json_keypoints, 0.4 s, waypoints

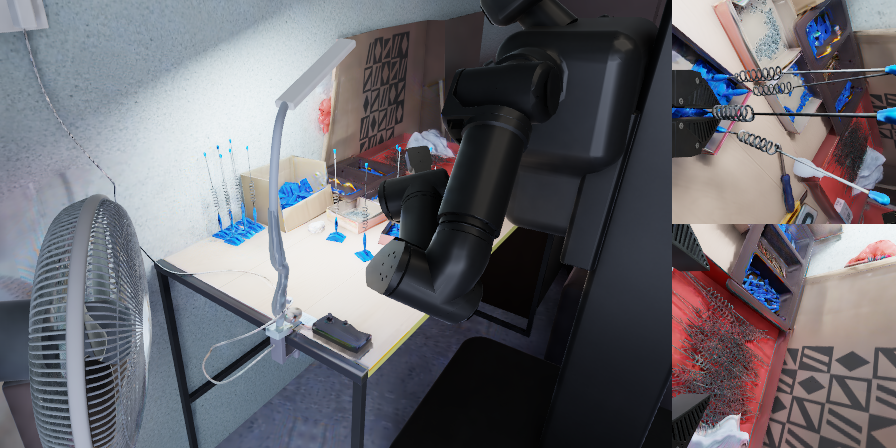R 374 -457 150, 76 31 -58, 37 -93 -1, 108. L 251 -19 69, 48 -61 -63, -74 -67 9, 8. Camera -230 981 626, 51 -72 -47, -81 -59 1
{"right": {"points": [283.4, -493.4, 219.4, 350.4, -397.4, 150.5, 397.8, -516.0, 149.7]}, "left": {"points": [193.9, 54.8, 144.4, 241.1, -27.9, 70.0, 261.6, -9.3, 67.5]}}

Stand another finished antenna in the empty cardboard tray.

{"left": {"points": [192.1, 56.1, 130.4, 241.8, -23.1, 54.6, 256.5, -9.6, 52.8]}}
